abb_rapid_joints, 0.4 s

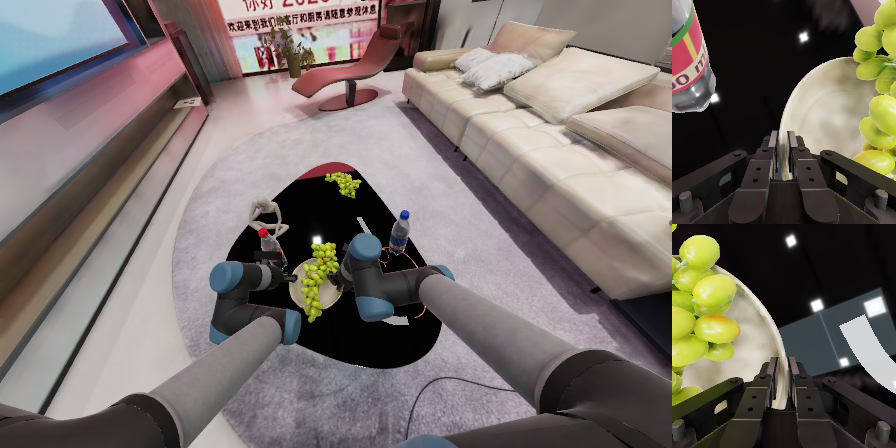R joints -181 -70 116 -142 -76 24, 547 -63 68, 10 24 -97, -40 -88 -26, 10. L joints -199 -61 116 -172 -106 -3, 620 110 72, 34 -40 -85, -39 -88 26, 8. Camera 232 -45 781, 65 -5 -76, -16 -98 -8
T_ROB_R: MoveAbsJ [-180.5,-69.6,115.6,-142.1,-76.1,24.3], vmax, fine, tool0;
T_ROB_R: g_MoveTo 9.7;
T_ROB_L: MoveAbsJ [-198.8,-61.2,115.6,-172.1,-105.6,-2.5], vmax, fine, tool0;
T_ROB_L: g_MoveTo 8.3;

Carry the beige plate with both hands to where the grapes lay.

T_ROB_R: MoveAbsJ [-177.8,-66.8,113.1,-142.9,-76.4,27.1], vmax, fine, tool0;
T_ROB_R: g_MoveTo 0.4;
T_ROB_L: MoveAbsJ [-195.9,-59.6,114.1,-171.2,-106.9,0.3], vmax, fine, tool0;
T_ROB_L: g_MoveTo 0.0;
